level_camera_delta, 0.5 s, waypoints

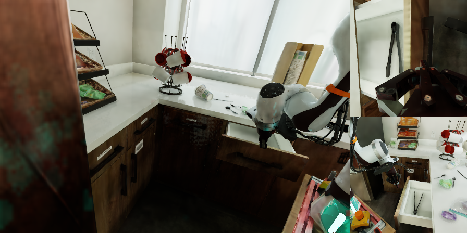R 466 408 666, 37 86 36, -28 47 -83, 0. Camera 389, 5 42 91, 99 -12 0

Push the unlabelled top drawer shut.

R493552524507502496499
